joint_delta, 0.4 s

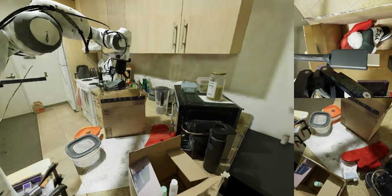R joints 27 31 -9 -69 18 95 147, 630 299 404, -14 20 -97, 76 -61 -23, 88. Camera 187 -458 611, 65 67 -36, 72 -70 0

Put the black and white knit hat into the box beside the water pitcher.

R499504499506501497500500
